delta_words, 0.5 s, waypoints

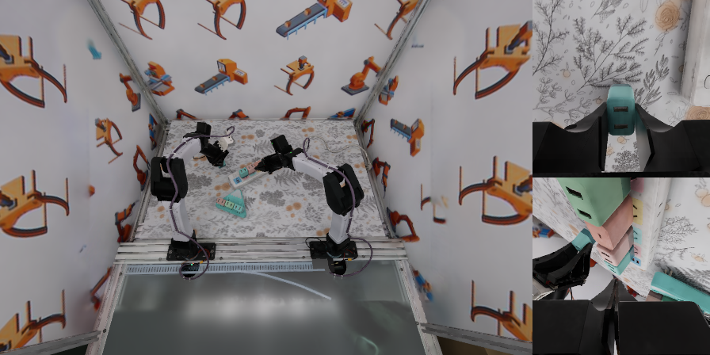R -31 839 518, -56 78 30, 35 54 -76, 0. L -225 895 586, 44 86 27, 54 -2 -84, 28. Camera 943, 1 87 48, 100 -1 0

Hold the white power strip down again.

R right 0 tipaway 0 L down 1 away 1 tipaway 0 open 42
